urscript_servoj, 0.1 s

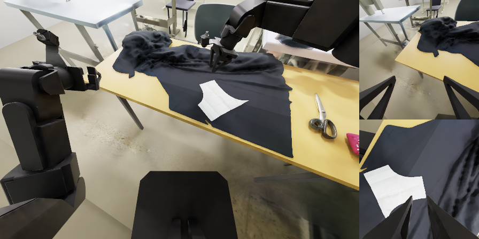R joints -87 23 95 -52 -70 70 51, 655 -115 103, -4 29 -96, 98 18 1, 30. L joints 12 -27 13 121 22 -2 -77, 546 361 154, 84 11 -53, 3 -99 -16, 99. Torso joints 140. Base. Camera 218 27 413, 50 0 -87, 0 -100 0
servoj([-1.5149, 0.4029, 1.6592, -0.9119, -1.2244, 1.2194, 0.8822]) # right
rq_move(179) # right
servoj([0.2035, -0.4635, 0.2302, 2.1119, 0.3774, -0.0323, -1.3495]) # left
rq_move(2) # left
set_torso([0.140])
set_base([0.000, 0.000, 0.0000])

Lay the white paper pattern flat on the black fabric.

servoj([-1.5904, 0.5211, 1.7489, -1.1084, -1.3769, 1.0469, 0.9885]) # right
set_base([0.000, 0.000, -0.0024])
